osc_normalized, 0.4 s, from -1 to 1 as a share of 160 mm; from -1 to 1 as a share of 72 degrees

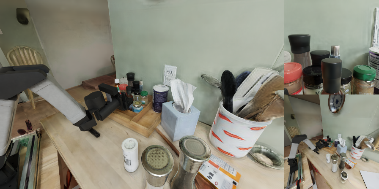R 530 -21 86, 95 27 14, 27 -96 0, 36. Camera 233 -485 414, 57 67 -48, 76 -65 -1

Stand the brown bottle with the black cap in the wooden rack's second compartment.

[0.001, 0.001, 0.003, 0.000, 0.000, 0.000, -0.37]
